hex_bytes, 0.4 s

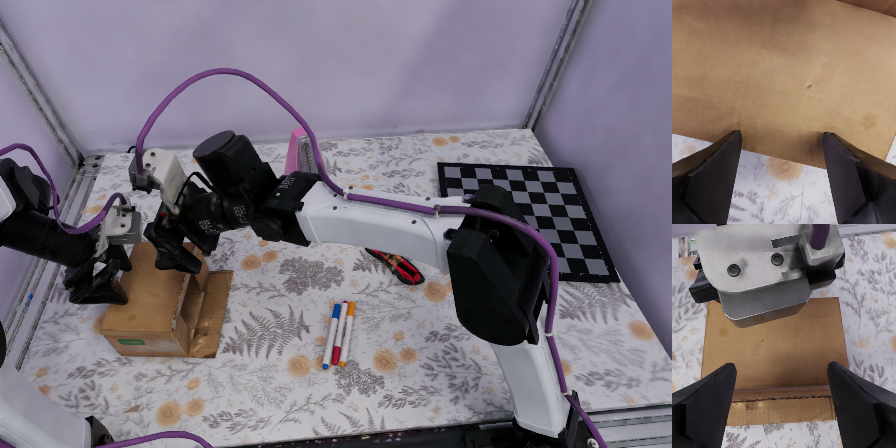R -256 513 395, -92 39 6, 6 -3 100, 70. L -355 604 386, 59 79 14, 23 0 -97, 59. Camera 717, 0 77 64, 100 1 0

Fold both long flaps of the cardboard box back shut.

6F58038808068088072AA800800800800800800489
